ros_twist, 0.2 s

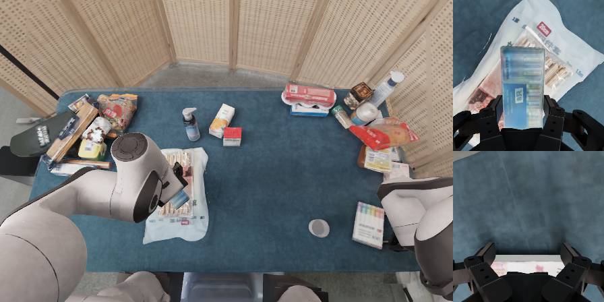R 269 -548 13, 0 1 -100, -98 21 0, 84. L 330 192 125, 0 0 -100, -74 67 0, 52. Camera 162 -15 888, 37 4 -93, 8 -100 -1

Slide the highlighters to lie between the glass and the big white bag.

right_twist: {linear: {x: 0.050, y: 0.128, z: -0.001}, angular: {x: 0.01, y: 0.00, z: -0.35}}
right_gripper: {position: 0.084}
left_twist: {linear: {x: 0.000, y: 0.000, z: 0.000}, angular: {x: 0.00, y: 0.00, z: 0.00}}
left_gripper: {position: 0.012}
